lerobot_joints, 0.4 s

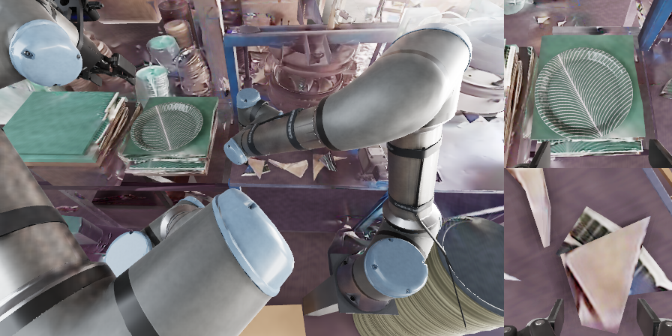R joints -40 -116 -108 -46 90 176, 464 43 4, 0 0 -100, -81 59 0, 68. L joints -44 -54 -109 -85 69 42, 381 374 422, 49 -1 -87, 0 -100 1, 88. Camera -130 -6 760, 58 5 -81, 4 -100 -3
{"right_j1.pos": -39.6, "right_j2.pos": -115.8, "right_j3.pos": -108.2, "right_j4.pos": -45.7, "right_j5.pos": 90.0, "right_j6.pos": 176.0, "right_grip.pos": 78, "left_j1.pos": -43.9, "left_j2.pos": -54.2, "left_j3.pos": -109.3, "left_j4.pos": -85.4, "left_j5.pos": 69.1, "left_j6.pos": 41.6, "left_grip.pos": 100}

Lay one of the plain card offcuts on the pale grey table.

{"right_j1.pos": -39.6, "right_j2.pos": -116.4, "right_j3.pos": -108.6, "right_j4.pos": -44.8, "right_j5.pos": 90.0, "right_j6.pos": 176.0, "right_grip.pos": 78, "left_j1.pos": -43.9, "left_j2.pos": -54.2, "left_j3.pos": -109.3, "left_j4.pos": -85.4, "left_j5.pos": 69.1, "left_j6.pos": 41.6, "left_grip.pos": 100}
